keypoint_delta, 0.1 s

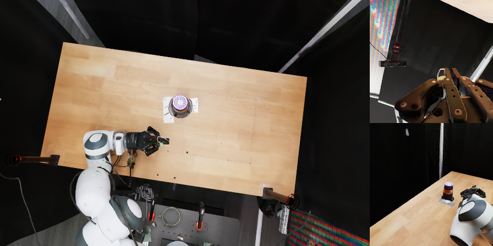R -76 1397 77, 99 -10 -2, 6 34 94, 9. Camera 1582, 0 99 11, 100 0 0

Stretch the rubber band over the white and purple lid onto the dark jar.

R499499502499498495500501504
